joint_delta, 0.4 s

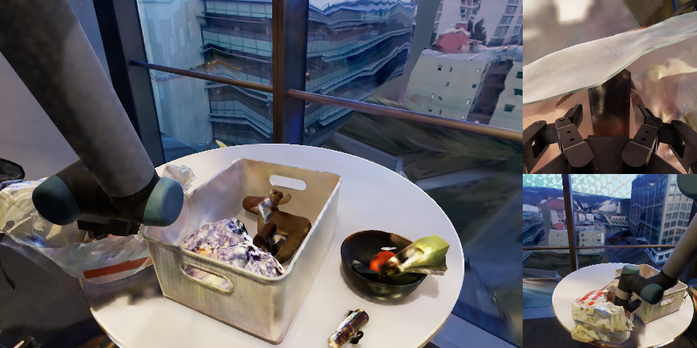R joints -173 -53 123 -163 -77 166, 474 252 34, 2 22 -97, -38 90 20, 69. Camera 70 -285 534, 81 36 -47, 39 -92 -2

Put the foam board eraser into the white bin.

R502506499495500502501
